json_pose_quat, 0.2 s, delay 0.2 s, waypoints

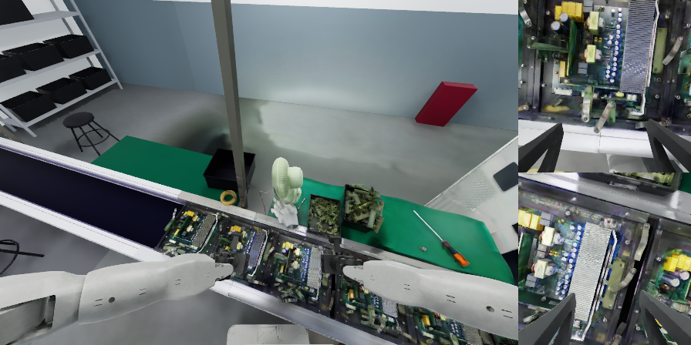R 379 -243 139, 37 -2 -93, -5 -100 0, 60. L 386 153 155, 36 -8 -93, -21 -98 0, 79. Base. Camera 159 58 968, 66 0 -75, 0 -100 0
{"right": {"position": [0.379, -0.243, 0.139], "rotation": [0.006, 0.982, -0.022, 0.189], "gripper": 0.060}, "left": {"position": [0.386, 0.153, 0.155], "rotation": [0.021, 0.976, -0.105, 0.188], "gripper": 0.079}, "base": [0.000, 0.000, 0.000]}

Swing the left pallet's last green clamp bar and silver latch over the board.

{"done": true}
